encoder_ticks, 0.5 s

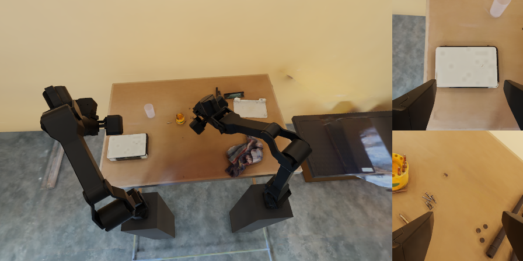R joints 37 99 59 -2 15 -15, 395 -24 99, 73 24 -64, 56 -75 35, 59. L joints 28 70 88 -83 13 25, 232 349 274, 47 0 -88, 0 -100 0, 60. Camera -156 46 886, 50 -3 -87, -8 -100 -1
2473,3177,2722,2026,2214,1883,59,2363,2841,3051,1101,2193,2328,60

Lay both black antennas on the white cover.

2354,3197,2765,1973,2260,2223,60,2363,2841,3051,1101,2193,2328,60
